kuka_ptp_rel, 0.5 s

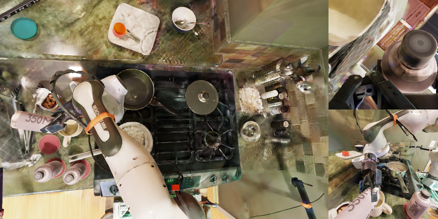R joints 30 30 -4 -96 73 102 -72, 480 506 156, -44 81 -40, -68 -1 73, 63. Camera 444 216 929, 13 -23 -96, -1 -97 23

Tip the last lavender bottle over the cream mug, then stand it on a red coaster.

PTP_REL {A1 -0.03, A2 0.03, A3 0.03, A4 0.08, A5 -0.11, A6 -0.08, A7 0.14}
GRIP(23.9)
